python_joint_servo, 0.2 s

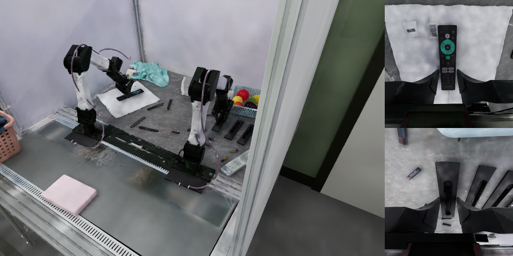R joints 2 104 70 -37 0 -1, 369 -300 45, 33 0 -94, 3 -100 0, 43. L joints 10 98 57 -21 18 32, 370 337 36, 49 -24 -84, -45 -90 -1, 52. Camera -712 -644 902, 70 33 -64, 43 -90 0
right.servo_j([0.028, 1.821, 1.224, -0.638, -0.008, -0.013])
right.gripper.move(0.043)
left.servo_j([0.170, 1.719, 1.001, -0.366, 0.318, 0.566])
left.gripper.move(0.052)

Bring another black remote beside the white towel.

right.servo_j([0.137, 1.755, 1.258, -0.693, 0.045, 0.153])
right.gripper.move(0.000)
left.servo_j([0.169, 1.656, 0.994, -0.369, 0.314, 0.567])
left.gripper.move(0.051)
